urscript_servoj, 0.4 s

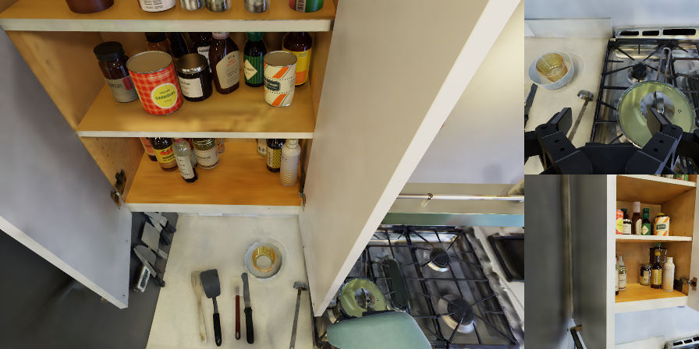R joints -268 -64 143 -170 -45 -80, 324 -352 318, 71 2 -71, -8 -99 -10, 84. Camera 143 -26 1305, 62 -10 -78, -16 -99 -1
servoj([-4.6690, -1.1109, 2.4934, -2.9728, -0.7867, -1.4016])
rq_move(3)

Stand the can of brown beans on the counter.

servoj([-4.7910, -1.4563, 2.6458, -2.3182, -0.5971, -1.7319])
rq_move(0)
